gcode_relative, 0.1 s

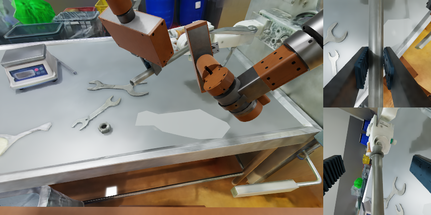R 534 -106 338, 96 -6 -27, -28 -33 -90, 88. L 446 24 324, 31 -27 -91, -66 -76 0, 19. Base. Camera 60 -1 567, 68 0 -73, 0 -100 0

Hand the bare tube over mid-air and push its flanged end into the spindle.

T1 G91 G1 X1.4 Y2.4 Z0.2 A0.0 B0.0 C0.0 S48.8
T2 G91 G1 X0.0 Y0.0 Z0.0 A0.0 B0.0 C0.0 S0.0
